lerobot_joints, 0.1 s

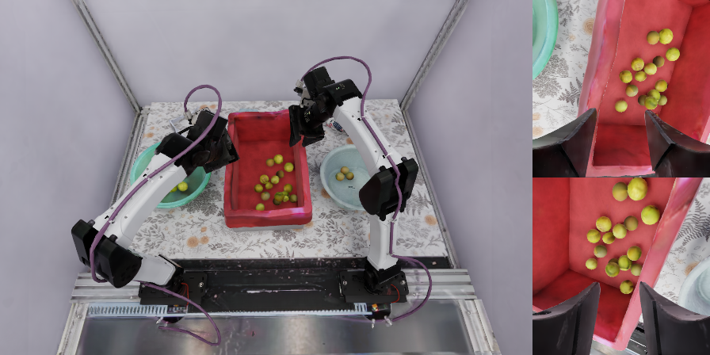R joints 24 118 125 -74 -14 16, 385 -81 231, 27 38 -89, 23 -92 -32, 43. L joints -32 81 82 -54 -13 -48, 308 134 250, 62 -11 -77, 24 -91 33, 50. Camera -167 17 956, 50 0 -86, -1 -100 -1
{"right_j1.pos": 23.5, "right_j2.pos": 117.9, "right_j3.pos": 125.4, "right_j4.pos": -73.8, "right_j5.pos": -13.9, "right_j6.pos": 15.8, "right_grip.pos": 50, "left_j1.pos": -31.7, "left_j2.pos": 81.4, "left_j3.pos": 82.2, "left_j4.pos": -54.1, "left_j5.pos": -13.1, "left_j6.pos": -47.8, "left_grip.pos": 58}

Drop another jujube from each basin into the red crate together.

{"right_j1.pos": 18.4, "right_j2.pos": 113.1, "right_j3.pos": 121.4, "right_j4.pos": -75.5, "right_j5.pos": -16.4, "right_j6.pos": 1.5, "right_grip.pos": 50, "left_j1.pos": -23.2, "left_j2.pos": 81.3, "left_j3.pos": 83.7, "left_j4.pos": -60.3, "left_j5.pos": -10.0, "left_j6.pos": -43.3, "left_grip.pos": 59}
